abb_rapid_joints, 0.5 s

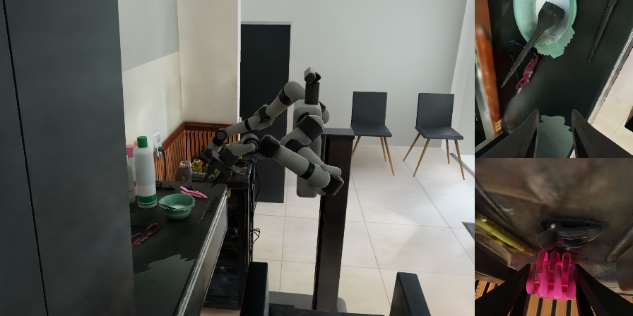R joints -38 34 -33 -49 -120 -32 -13, 577 -421 24, 53 -25 -81, 24 96 -14, 38. L joints 43 63 92 -119 1 -5 -86, 327 537 339, 60 13 -79, -77 -16 -61, 29. Camera 54 1790 891, 13 -93 -34, -99 -14 0
T_ROB_R: MoveAbsJ [-37.8,34.4,-32.9,-49.1,-120.2,-31.8,-12.6], vmax, fine, tool0;
T_ROB_R: g_MoveTo 37.5;
T_ROB_L: MoveAbsJ [43.1,62.6,92.0,-118.9,0.6,-5.2,-86.4], vmax, fine, tool0;
T_ROB_L: g_MoveTo 29.5;

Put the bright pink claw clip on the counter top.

T_ROB_R: MoveAbsJ [-38.2,37.3,-35.6,-53.5,-115.5,-32.3,-15.5], vmax, fine, tool0;
T_ROB_R: g_MoveTo 32.9;
T_ROB_L: g_MoveTo 30.5;
